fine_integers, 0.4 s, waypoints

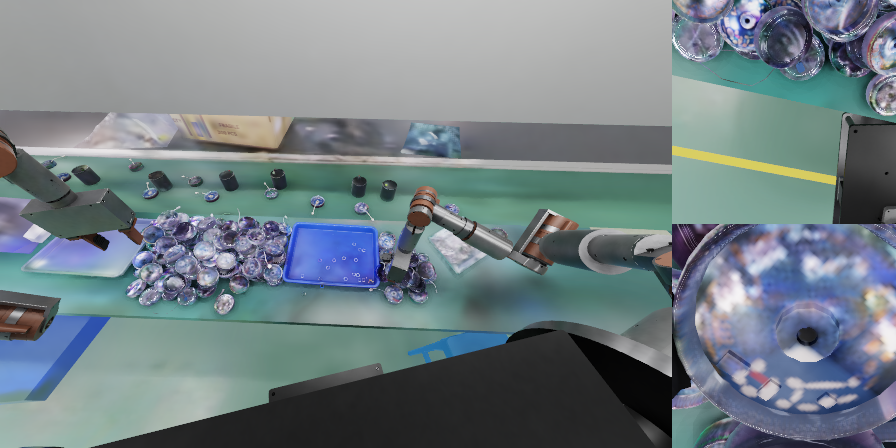R 470 -286 48, 1 1 -100, 83 -56 0, 62. L 580 447 280, 1 -3 -100, 0 -100 3, 72. Base. Head -11 52. Camera 154 -15 755, 61 -13 -78, -20 -98 0
46964,-28609,4753,-27708,-14674,-172,6237,57998,44679,28039,31141,-42,87,7156,0,0,0,-2004,8998

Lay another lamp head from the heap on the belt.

46789,-28584,5187,-27682,-14601,-7,2120,57996,44683,28045,31135,-4,122,7156,-4,3,-1,-2002,8907
